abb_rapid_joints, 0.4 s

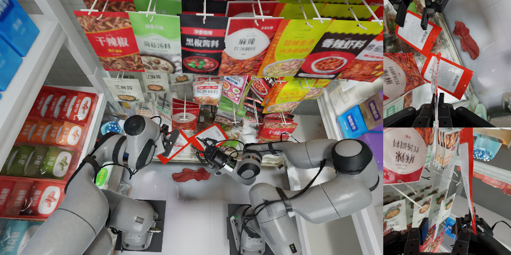R joints -70 56 55 -162 97 115 -36, 341 9 362, 44 85 30, -84 51 -22, 45. L joints -17 -51 -3 -170 -5 136 99, 327 161 411, 27 -13 -95, -87 40 -30, 6. Camera -37 23 1277, 45 1 -89, 4 -100 1
T_ROB_R: MoveAbsJ [-69.6,56.3,55.5,-162.3,97.3,114.5,-35.9], vmax, fine, tool0;
T_ROB_R: g_MoveTo 45.3;
T_ROB_L: MoveAbsJ [-17.0,-51.0,-2.8,-170.0,-5.0,136.3,98.5], vmax, fine, tool0;
T_ROB_L: g_MoveTo 5.9;

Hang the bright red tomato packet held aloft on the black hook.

T_ROB_R: MoveAbsJ [-67.8,53.4,63.6,-166.2,103.8,118.9,-40.2], vmax, fine, tool0;
T_ROB_R: g_MoveTo 44.6;
T_ROB_L: g_MoveTo 0.0;
